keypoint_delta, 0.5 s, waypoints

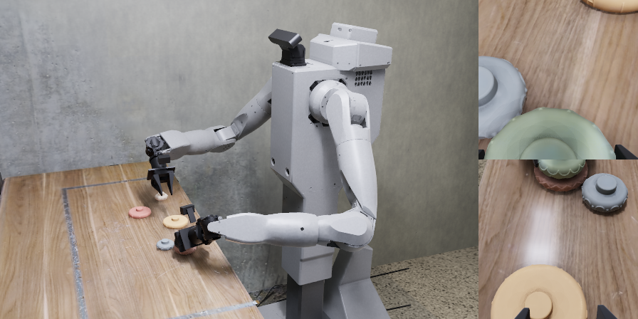R -269 784 1797, 30 58 -76, -92 -1 -38, 34. L -182 868 1585, -47 57 67, 82 0 57, 65. Base. Camera 903, 0 34 94, 100 0 0

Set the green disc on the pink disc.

R496504554489498489477498495 L499503500515499510486499490 B500500500
